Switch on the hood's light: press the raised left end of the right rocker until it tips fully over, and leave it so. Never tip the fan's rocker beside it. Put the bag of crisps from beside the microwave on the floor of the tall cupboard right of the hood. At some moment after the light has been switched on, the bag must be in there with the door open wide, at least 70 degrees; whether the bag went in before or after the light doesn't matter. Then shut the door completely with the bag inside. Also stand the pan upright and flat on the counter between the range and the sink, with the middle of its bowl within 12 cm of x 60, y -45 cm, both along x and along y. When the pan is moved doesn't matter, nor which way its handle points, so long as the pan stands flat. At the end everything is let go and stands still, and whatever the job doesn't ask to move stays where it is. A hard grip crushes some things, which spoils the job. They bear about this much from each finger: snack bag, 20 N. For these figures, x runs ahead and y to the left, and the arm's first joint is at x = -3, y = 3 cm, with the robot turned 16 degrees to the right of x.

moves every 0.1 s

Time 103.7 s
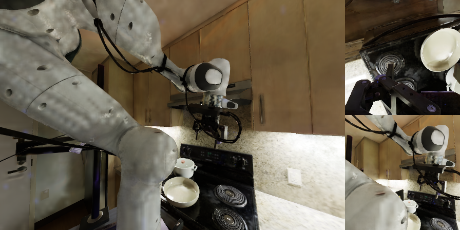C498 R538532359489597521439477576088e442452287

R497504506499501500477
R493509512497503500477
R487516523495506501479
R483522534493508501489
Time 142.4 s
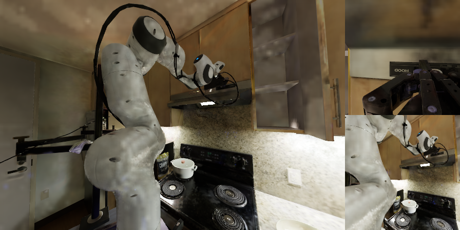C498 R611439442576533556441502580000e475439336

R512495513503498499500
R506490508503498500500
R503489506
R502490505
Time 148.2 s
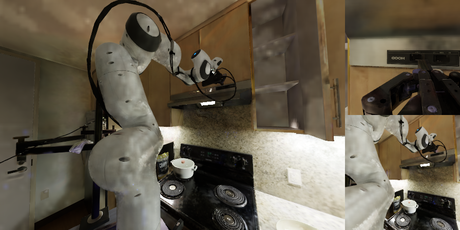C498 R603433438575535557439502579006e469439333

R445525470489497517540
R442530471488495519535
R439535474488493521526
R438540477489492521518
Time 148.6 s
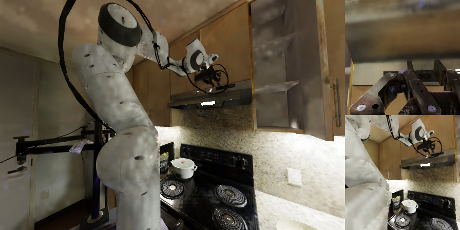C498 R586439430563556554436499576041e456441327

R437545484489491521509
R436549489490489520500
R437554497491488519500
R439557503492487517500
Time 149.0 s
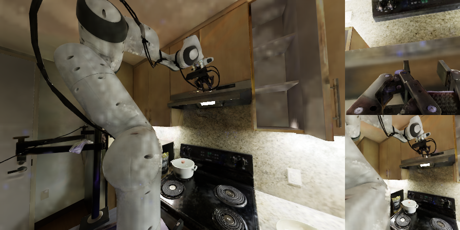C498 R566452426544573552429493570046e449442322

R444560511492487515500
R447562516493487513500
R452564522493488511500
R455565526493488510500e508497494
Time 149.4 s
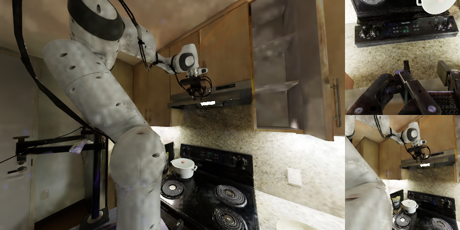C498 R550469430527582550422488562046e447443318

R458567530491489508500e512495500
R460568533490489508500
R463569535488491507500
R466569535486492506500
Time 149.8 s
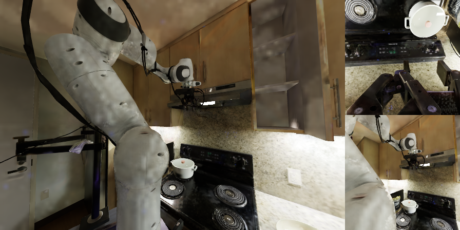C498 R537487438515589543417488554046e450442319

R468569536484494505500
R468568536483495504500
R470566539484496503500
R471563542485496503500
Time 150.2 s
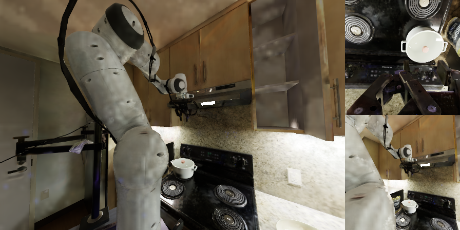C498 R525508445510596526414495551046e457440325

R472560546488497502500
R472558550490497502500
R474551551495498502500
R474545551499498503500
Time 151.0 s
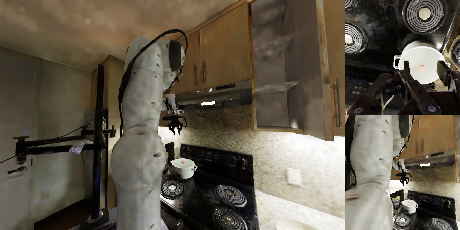C498 R511538464515598513412507547046e488441341

R454547562511496503500
R452550564513496502500
R451551564515496501500
R451551564515495501500
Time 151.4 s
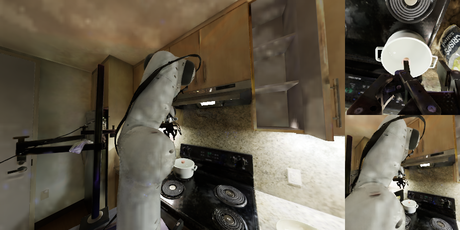C498 R500552479517596524410505543046e500448353

R451549563516495500500
R451548564517495500500e502538555
R451549564517494500500
R450549563517493499500
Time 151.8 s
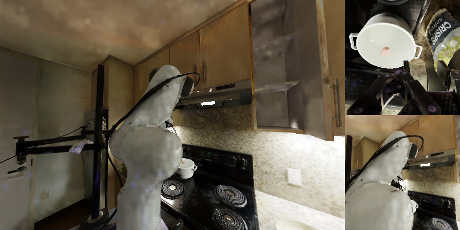C498 R488566495519590539408503539046e501458367

R451550564517492500500
R452551565517491501500
R457548561515491503500
R461546557513491504500
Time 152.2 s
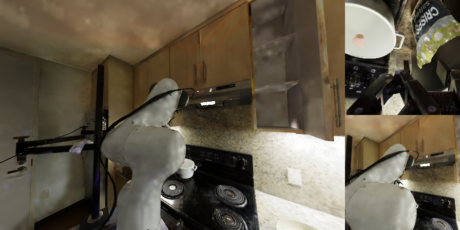C498 R478578510518583553405501531046e498470380

R467537547510492504500
R472529538508493504500
R478519526505495504500
R481512517504496504500
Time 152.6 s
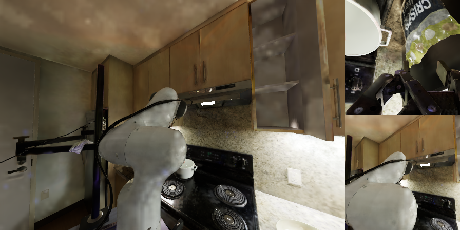C498 R474586519515580558404499527046e497480387

R484507511503497504500
R485506507503497504500
R485506505502497503500
R485507503502498503500
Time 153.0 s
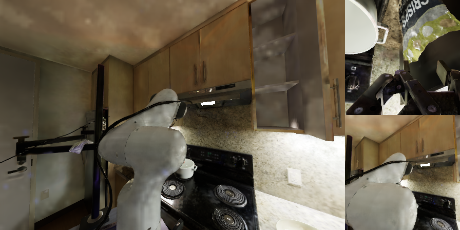C498 R473586521514579560403497525046e497481388

R487507502501498503500
R491506501
R496503501
hold
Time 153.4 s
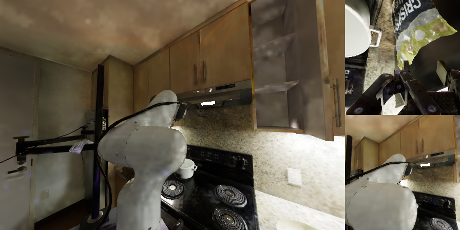C498 R470588521511579561403495524046e496483389

R501498501
R501498500
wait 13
R501506508
R502513519
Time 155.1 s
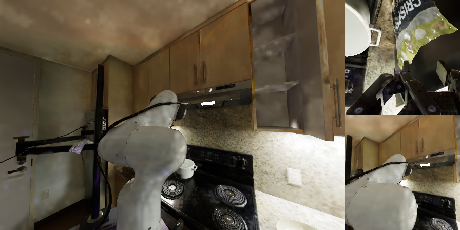C498 R470588522511578561403495524046e496484389

R503519529
R504525537
R504529541
R503531542
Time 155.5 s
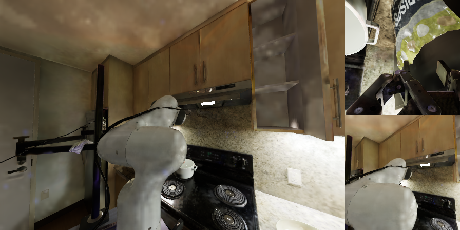C498 R472592529511578561403495523046e496492393

R503531539
R503530535
R504529529
R505527524
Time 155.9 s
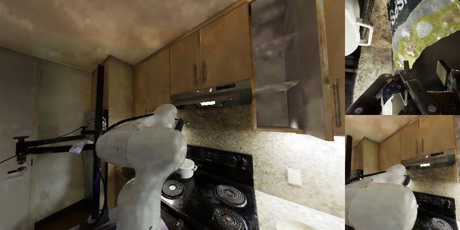C498 R472599537510578561403495523046e494504396

R505525520
R506523517
R505517513
R505512510
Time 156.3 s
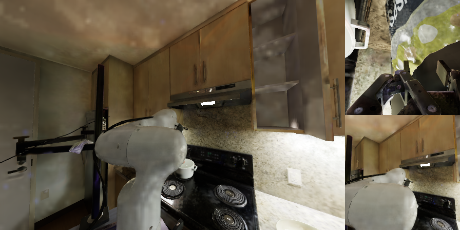C498 R472604540510578562403494523046e493512397

R505508508
R504506506
R504506504
R504507503
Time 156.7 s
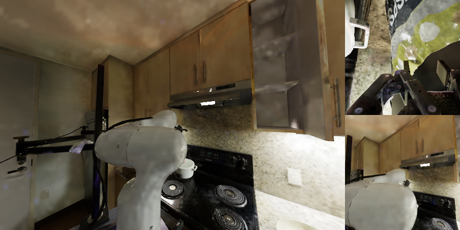C498 R473604541510578562403495523046e492514398

R503506503
R502505502
R501503501
hold
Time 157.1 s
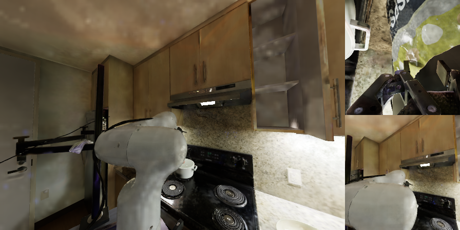C498 R473606541511579561403495524046e492516398

hold
hold
hold
hold
R500500499500500500486
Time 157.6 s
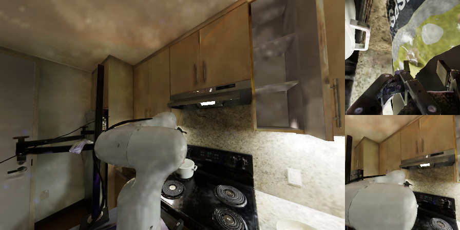C498 R473606542511579561403495524044e491516398

R500501499500500500486
R500501499500495500488
R499501499500489500500
R499502499500490500500
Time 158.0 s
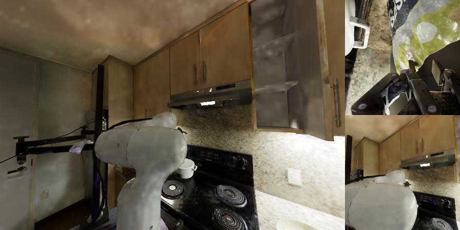C498 R473606542509579561402497520031e492516398

R500502499500493501500
R500502499501496502500
R499502499501497503500
R498502499501498503500
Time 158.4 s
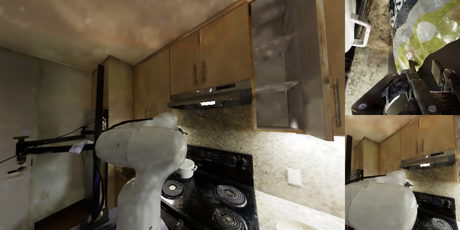C498 R473606542508579560401497516031e493517398

R499502499501498503500
R499502498
R499502498
R499502498
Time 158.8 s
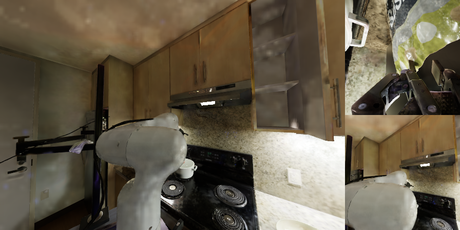C498 R473606542505579562401495515031e494517397

R499502497
R499502497
R499502498
R499502498
R499501498
R500501498
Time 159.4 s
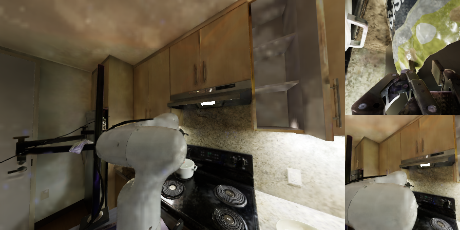C498 R473606542505579562401494515031e494517397

hold
hold
hold
hold
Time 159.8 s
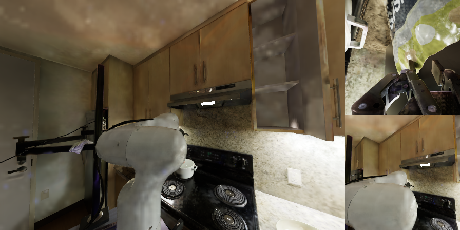C498 R473606542504579561401494514031e495517397

R504500498500494499500
R506499497500487499500
R506499497500488500500
R506499499501492500500
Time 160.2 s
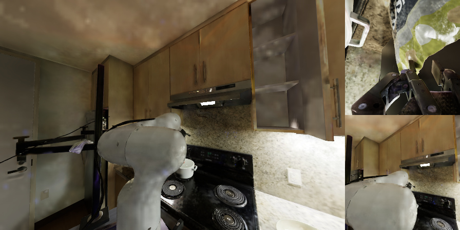C498 R474606540500579561400496505031e497517397

R503499501501496501500
R500499503
R498499504501499501509
R499499504501500500509
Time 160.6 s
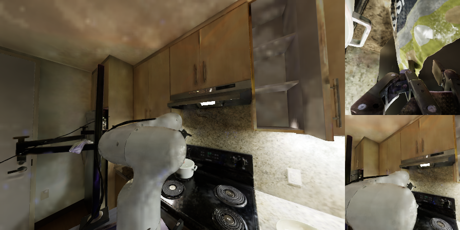C498 R474607540498580560400495503037e499517396

R500499504502500500506
R502497505
R502496505
R503496505
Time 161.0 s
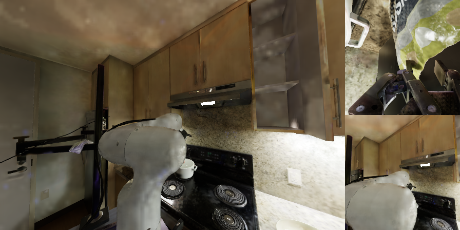C498 R474607540497579561400494503039e499517396

R503497504
R502499503
R501500502
hold
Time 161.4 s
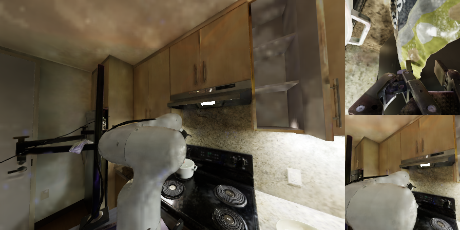C498 R474606541497579562400494503039e499517396

R500489501500503499500
R500477500500505499500
R496468493502509495500
R493462483503512491500
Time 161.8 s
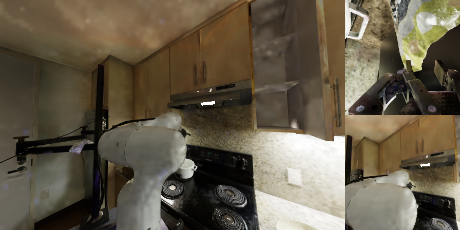C498 R473602542500577564400495506039e497515397

R492467474503513488500
R494472468502512487500
R500477463502512486500
R504481461502513485500
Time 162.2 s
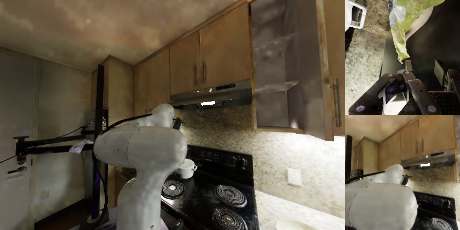C498 R467595538514572568401506514039e489502396

R503480456504514483500
R500477453505515481500
R497474449507516479500
R495471446508516478500
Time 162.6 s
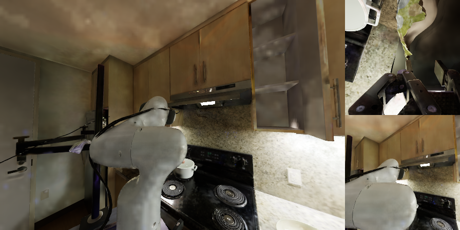C498 R463591530534564569406522526039e479491394

R492475448511511478500
R490480452512506477500e456463479
R493488461512500480500e464474483
R496494469511497482500
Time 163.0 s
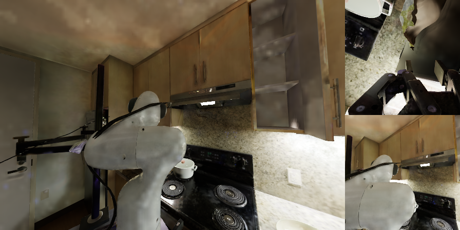C498 R455588520548547574413538532039e466484390

R501496477509497487500
R505496482507497490500
R508494486504499494500
R510493488503500496500
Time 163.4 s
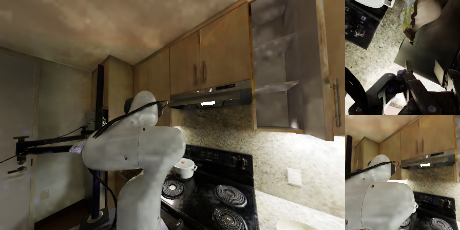C498 R453589518549538579416544531039e462484390

R510493489502501498500
R509493489
R508493489
R508493489
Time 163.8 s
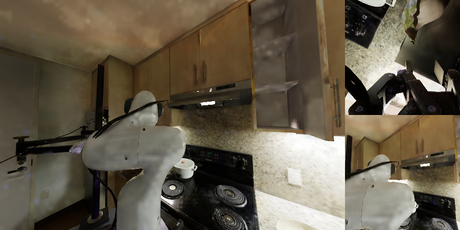C498 R454588517549537579416544532039e462484389

R506494489
R505496490
R502498493
R501500496
